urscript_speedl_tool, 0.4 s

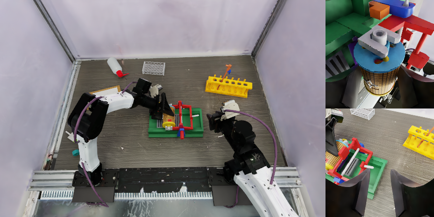R 191 749 398, -34 18 92, 94 -1 35, 36. L -1 870 456, 81 59 -2, 59 -81 0, 60. Camera 950, -3 87 50, 100 3 0

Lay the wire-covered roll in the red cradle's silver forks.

speedl(in_tool([0.000, 0.000, 0.000, 0.00, 0.00, 0.00]), a=5) # right
rq_move(147) # right
speedl(in_tool([0.000, 0.002, 0.000, -0.02, -0.01, 0.01]), a=5) # left
rq_move(87) # left
